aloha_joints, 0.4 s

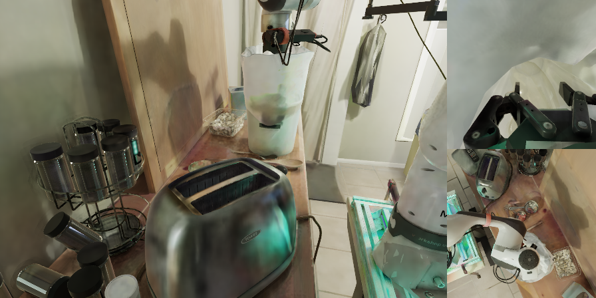R joints -27 -8 -15 -123 -3 114 19, 369 -343 211, -1 1 -100, 86 52 0, 67. Camera 266 517 406, 28 -86 -43, -96 -29 -3
[-0.475, -0.143, -0.261, -2.149, -0.051, 1.987, 0.328, 0.76]

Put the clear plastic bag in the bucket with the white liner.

[-0.477, -0.122, -0.266, -2.186, -0.050, 2.063, 0.328, 0.31]
